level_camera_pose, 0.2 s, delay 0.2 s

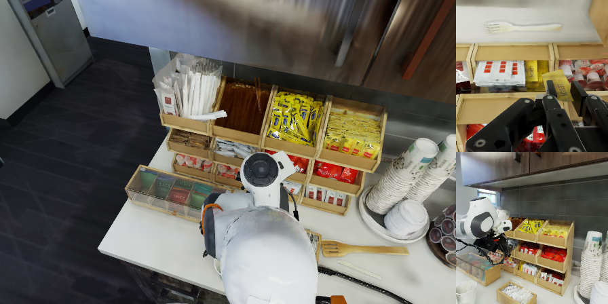R 104 758 501, 11 87 48, -96 -4 29, 23. Camera 947, 1 77 64, 100 -1 0
R526690375511587548404496529023

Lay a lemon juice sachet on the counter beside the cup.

R525688372510588547404497527000
